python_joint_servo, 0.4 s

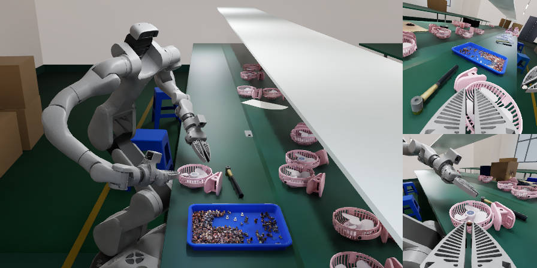R joints -80 -69 -4 -99 41 23 68, 285 -143 105, 2 94 -35, 100 -2 -1, 10. L joints 114 37 3 -154 -30 24 7, 309 52 111, 73 -48 -49, -43 -87 23, 15. Base. Camera 1232 -1355 847, -53 78 -34, 83 56 0
right.servo_j([-1.388, -1.206, -0.068, -1.727, 0.724, 0.395, 1.184])
right.gripper.move(0.010)
left.servo_j([1.987, 0.648, 0.050, -2.692, -0.516, 0.412, 0.130])
left.gripper.move(0.015)
base.move(0.000, 0.000, 0.000)

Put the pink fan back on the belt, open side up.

right.servo_j([-1.363, -1.220, -0.104, -1.702, 0.733, 0.422, 1.175])
right.gripper.move(0.006)
left.servo_j([1.999, 0.679, 0.121, -2.691, -0.367, 0.383, 0.207])
left.gripper.move(0.017)
